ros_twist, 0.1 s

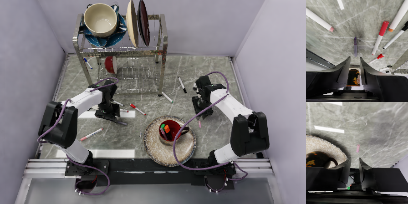R 245 -257 82, 18 -1 -98, 16 -99 4, 29. L 245 186 53, 0 0 -100, 97 -25 0, 34. Camera -184 8 956, 51 -2 -86, -1 -100 2

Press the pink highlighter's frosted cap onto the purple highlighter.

right_twist: {linear: {x: -0.009, y: -0.010, z: -0.073}, angular: {x: 0.02, y: 0.17, z: -0.15}}
right_gripper: {position: 0.030}
left_twist: {linear: {x: 0.000, y: 0.000, z: 0.000}, angular: {x: 0.00, y: 0.00, z: 0.00}}
left_gripper: {position: 0.034}
